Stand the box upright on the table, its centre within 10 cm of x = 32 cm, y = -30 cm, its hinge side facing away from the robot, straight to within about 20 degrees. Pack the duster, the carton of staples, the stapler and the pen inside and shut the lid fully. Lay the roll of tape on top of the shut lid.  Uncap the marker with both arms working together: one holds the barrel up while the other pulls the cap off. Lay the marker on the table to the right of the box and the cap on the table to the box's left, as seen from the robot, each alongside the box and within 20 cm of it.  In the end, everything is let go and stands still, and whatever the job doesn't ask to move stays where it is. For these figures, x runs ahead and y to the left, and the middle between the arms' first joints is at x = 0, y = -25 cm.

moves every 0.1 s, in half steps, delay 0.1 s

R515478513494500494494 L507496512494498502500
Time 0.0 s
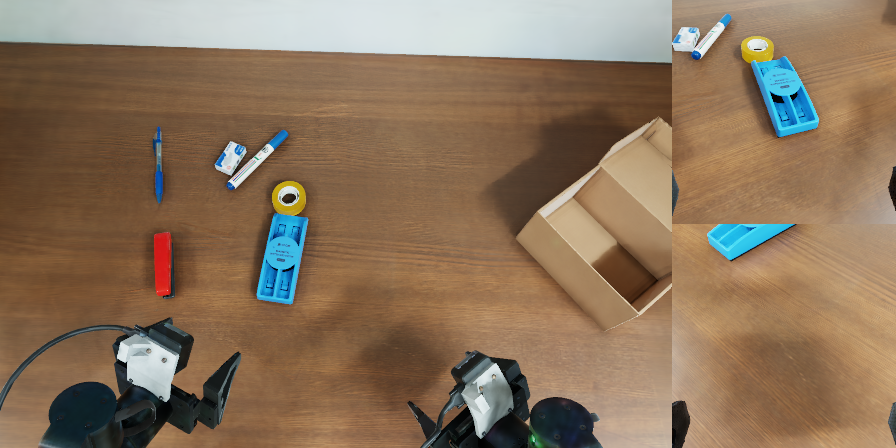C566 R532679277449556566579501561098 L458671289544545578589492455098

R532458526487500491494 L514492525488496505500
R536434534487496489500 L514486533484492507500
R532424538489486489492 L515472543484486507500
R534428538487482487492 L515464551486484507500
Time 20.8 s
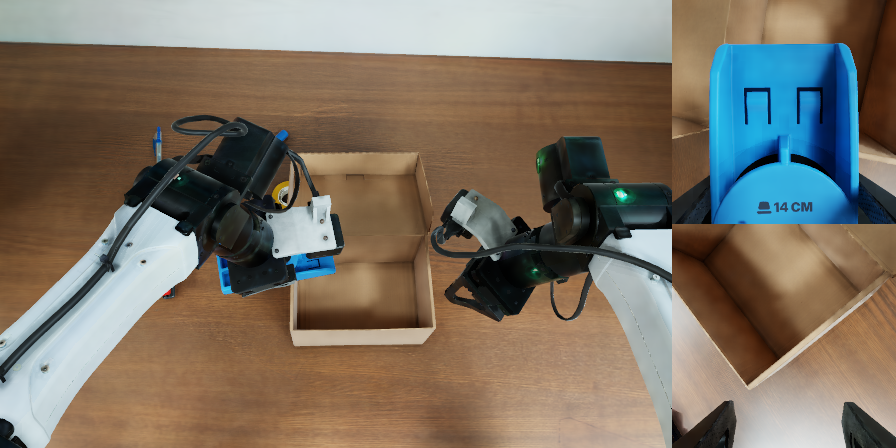C566 R538662304453588507563528573053 L484665312529595511519505402055

R520498535488544533500 L592496504504516500490
R518502535488544533506 L590498500504516500490
R516506535486544533500 L588500499502518502490
R514506535486544533506 L588504501504518500490
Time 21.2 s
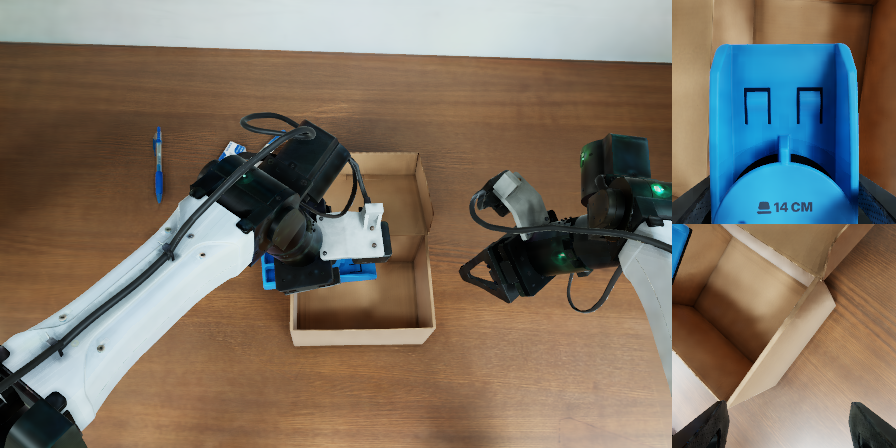C566 R544663311445582516574539555060 L497666312530595509509507401055

R514508537484544533500 L590508504508518500490
R512508535484540531505 L566536498506514502490
R512508533484538531500 L546558491504510506490
R506506526488532527500 L521566485500506508490
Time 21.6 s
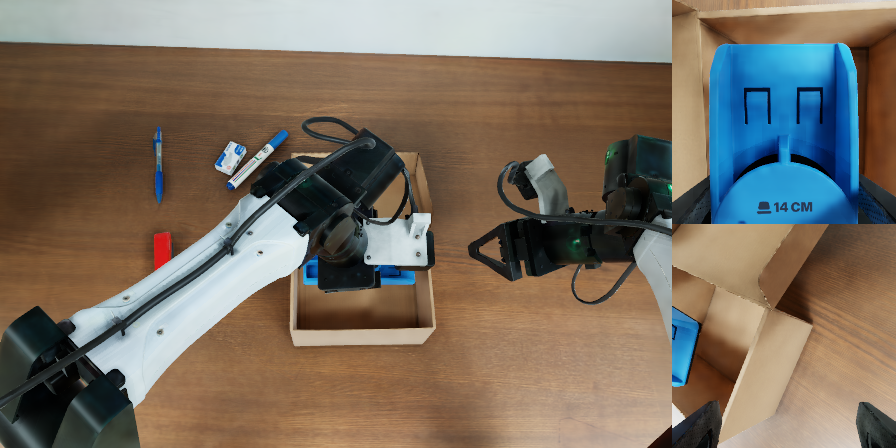C566 R548665318440576525578550536067 L510669313532594510500511401055

R506506530486534529500 L507578482503504510490
R508510536484536533500 L503580486506504508490
R509510546482536539508 L499590488506502508490
R507508550483534541508 L495598486505502510490
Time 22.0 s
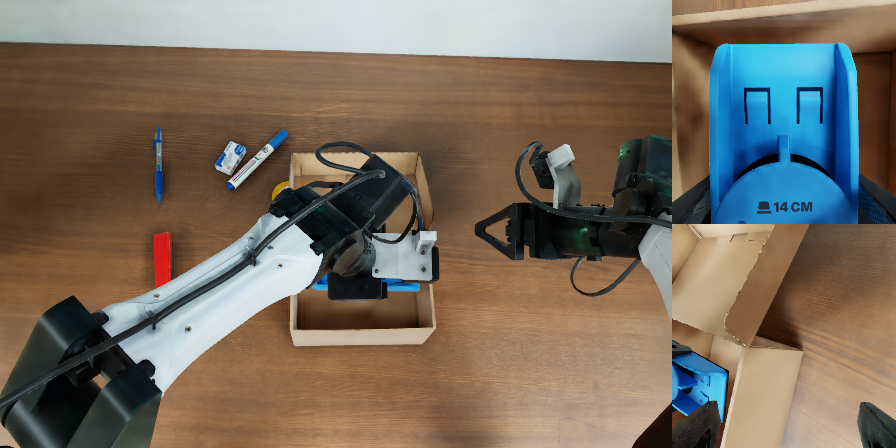C566 R552667325437570534577560520070 L512679313532594515499516401055

R498500536486524533500 L493578484501502510490
R495490544490522537505 L487578489499500510490
R498484560494522538505 L486576501502498506490
R494492566489522547507 L496568506502500502490
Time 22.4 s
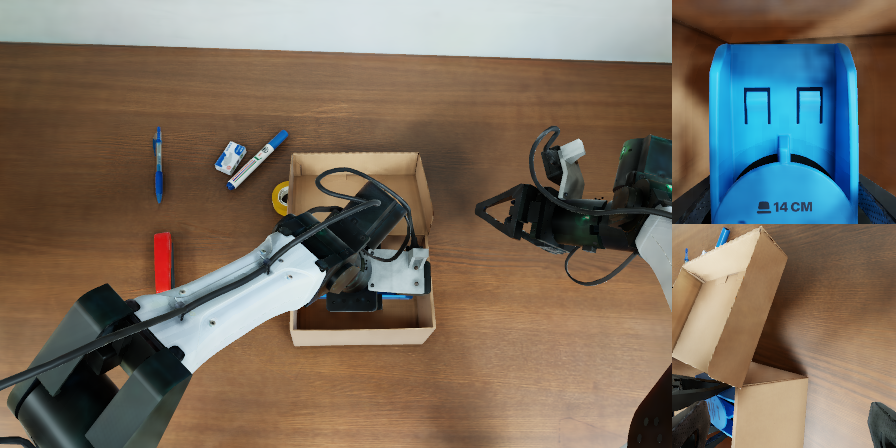C566 R553670332432562539569572506079 L511690314531593519499520402055

R488500563485518551505 L504558506502502500490
R478502558483514555506 L504536502
R473502556484510557500 L496524492496502504490
R467502550482506559506 L489522487494502506490
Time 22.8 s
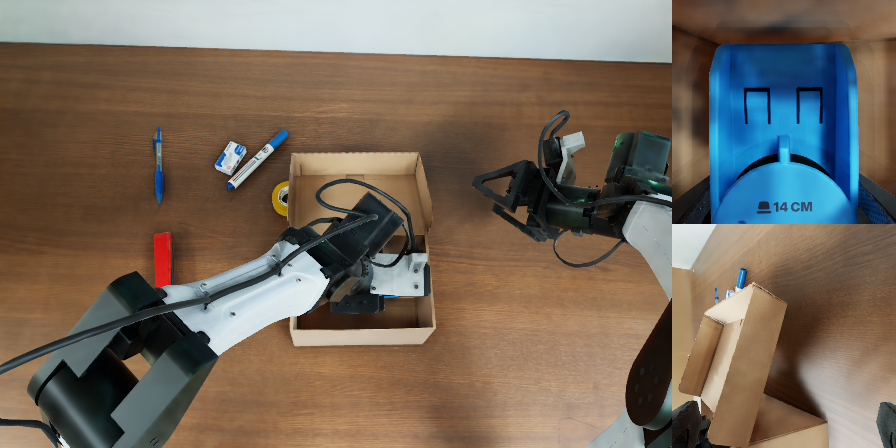C566 R552675342424549543552585496087 L513696316533592522500523403055

R463502544480504559500 L491520489494502506490
R466496528483500547500 L493518490496502506490
R465494518481498543500 L493518490496502506490
R463496514482496537500 L493518490496502504490
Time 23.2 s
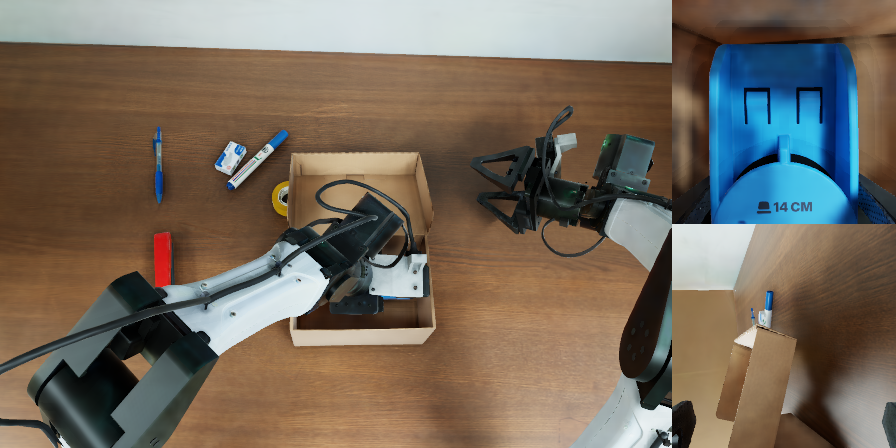C566 R551678350417533546531594489092 L513696315533592521500523403055

R465504512482496535500 L493518490496502504490
R466510504480496533500 L493516490496502504490
R468510498480496527500 L496512492
R470508496478494525507 L498506496
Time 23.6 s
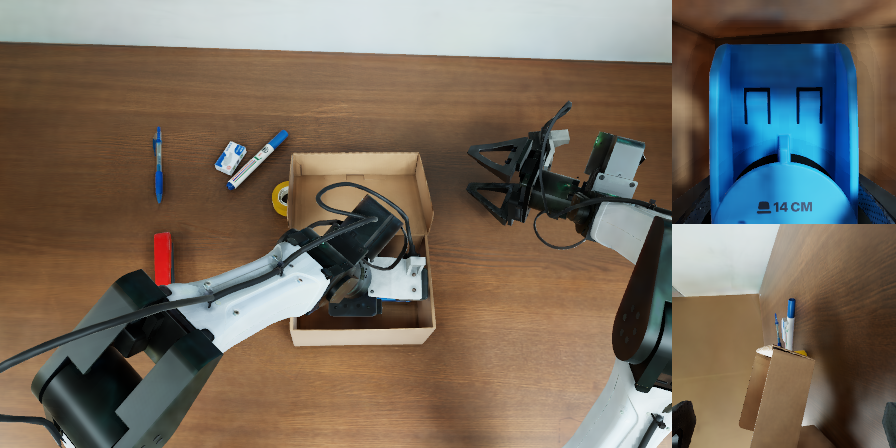C566 R549679354414522547519597488092 L512698315532593520500521402055

R470504500484494525507
R472502504487494523500
R470506502482494525500
R472508496479494519500
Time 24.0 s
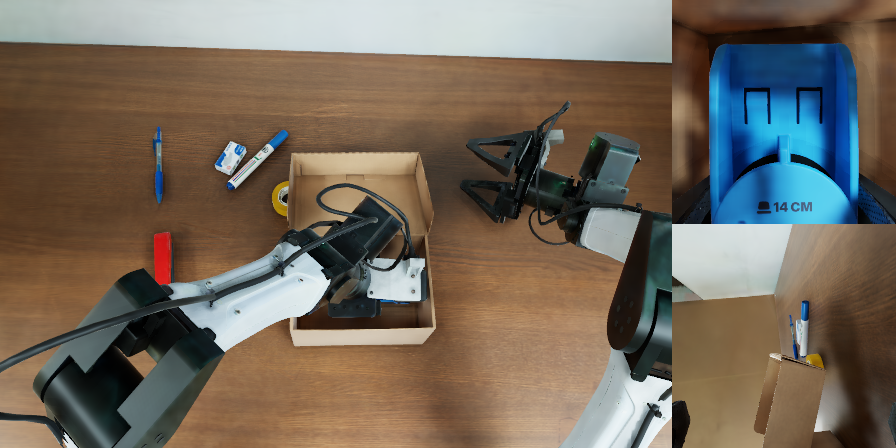C566 R548679356413515547511599488098 L512698314531593520499521402055

R475508490479494515500
R479506489487494511500
R479504491492494506500
R481506491492494504500
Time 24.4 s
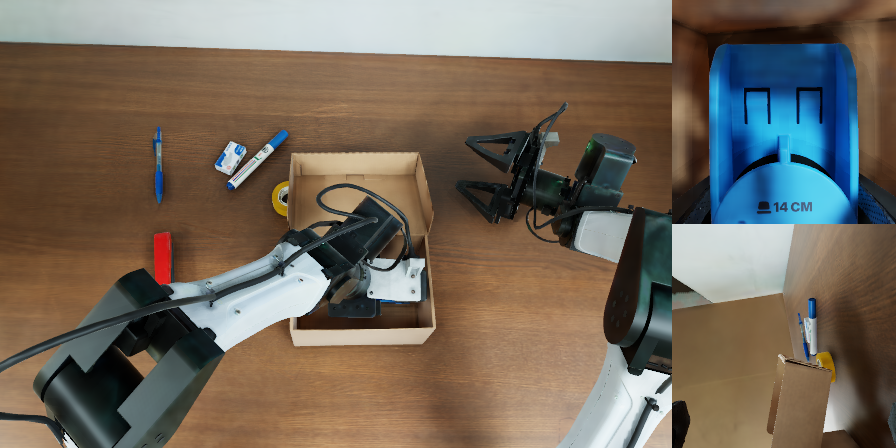C566 R547679356412513546505598482098 L512698314531593520499521402055

R481506491494494504500
R484504493498494502500
R490502495
R496502496
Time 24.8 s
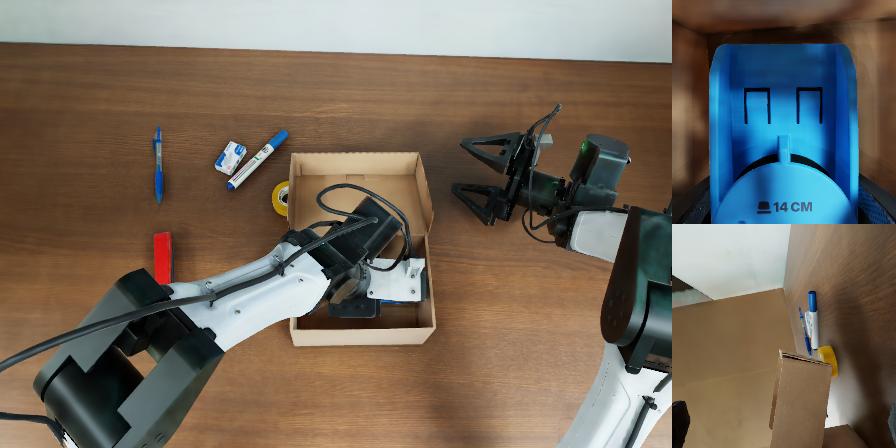C566 R545679356411512544504598479098 L512698314531593520499521402055

hold
hold
hold
hold
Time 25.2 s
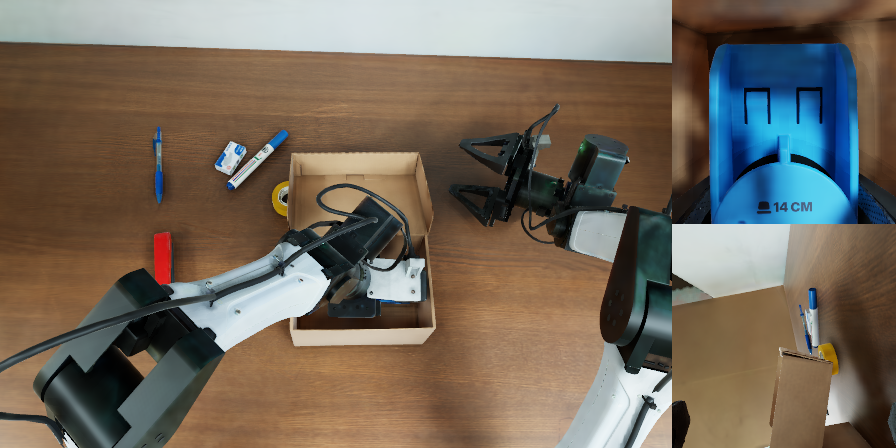C566 R544679355411512544503598479098 L512698314531593520499521402055

hold
L500500500500500500514
L500500500500500500511
L500500500500500500509
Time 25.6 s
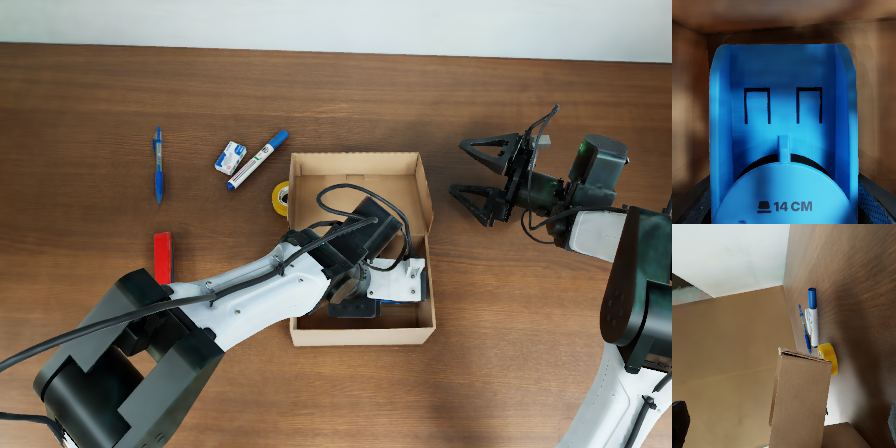C566 R544679355411512543504598479098 L512698314531593520499521402060

hold
hold
hold
L506458508504500496500
L515416515508500494500
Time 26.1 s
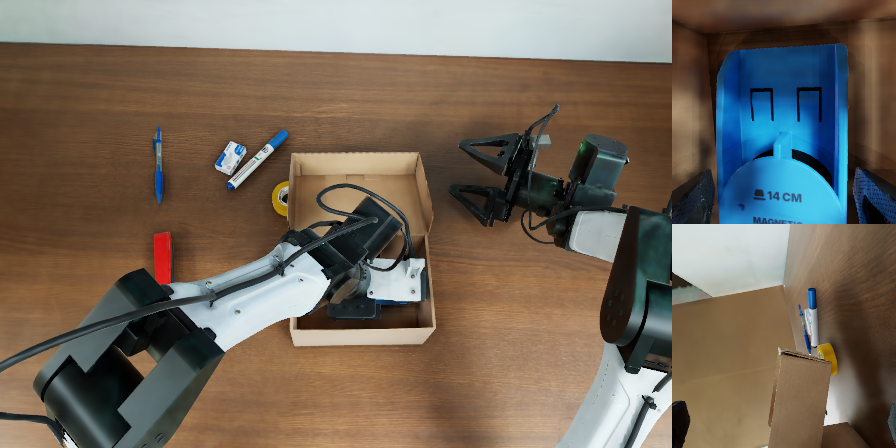C566 R544679355411512543504598480098 L512698314531593520499521402065

L517380519507500490500
L521350523509500485500
L519336517505500484500
L513336509499498484500
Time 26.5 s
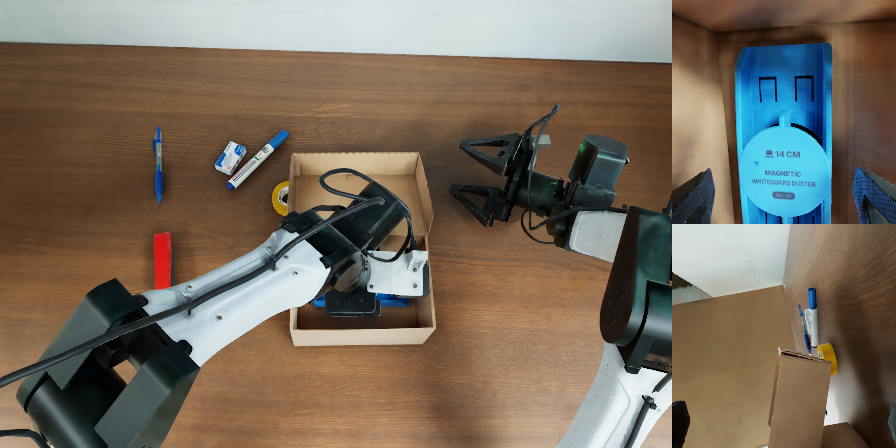C566 R544679355411512543504598480098 L510688312527595515498516401065

L491350509497486482500
L471360510499472480500
L448400505499460482500
L438434502497450486500
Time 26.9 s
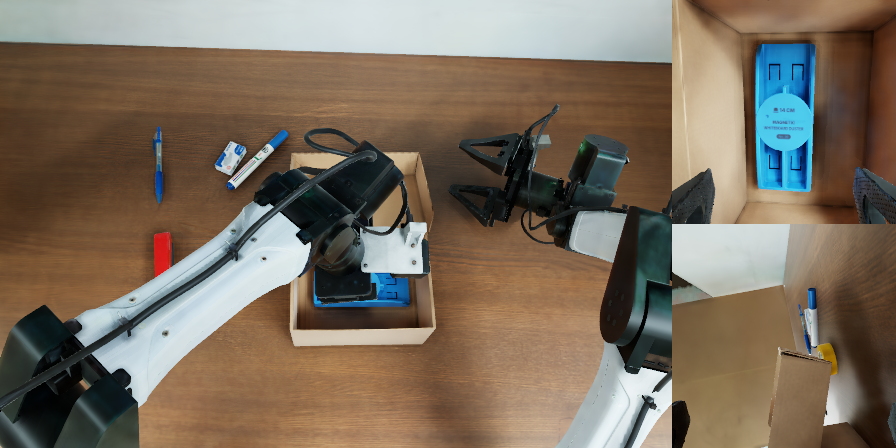C566 R544679355411512543504598480098 L507672311527596510502510401065

L454464497497462490500
L445486491494458494500
L435492492496454496500
L422484499500446494495
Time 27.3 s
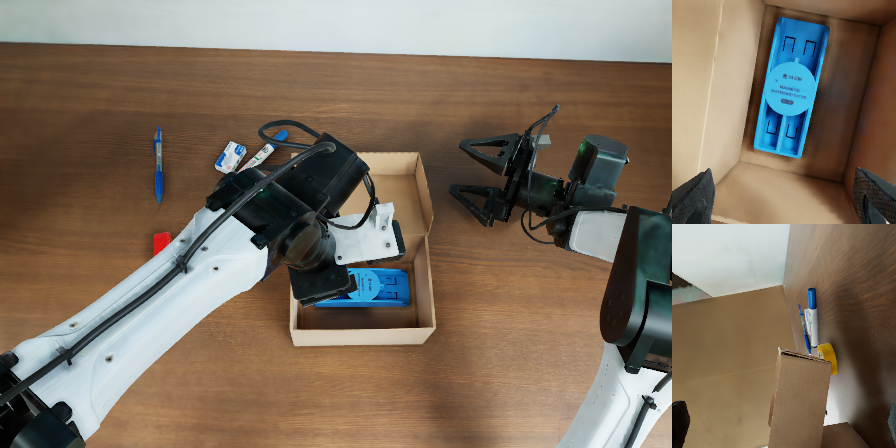C566 R544679355411512543504598480098 L497667310528595513524506403065

L420474507504442494495
L423474511506440494500
L423480513506440494500
L421486513504440494500
